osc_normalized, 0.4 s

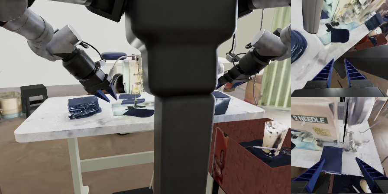R 157 -330 126, 76 10 -64, 14 -99 1, 103. L 127 213 112, 31 -58 -75, -55 -76 36, 38. Camera -610 235 331, 94 -21 -28, -22 -98 0

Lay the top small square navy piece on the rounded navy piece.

[0.008, -0.006, -0.063, -0.001, 0.001, -0.010, -0.56, 0.000, 0.000, 0.000, 0.000, 0.000, 0.000, 0.26]
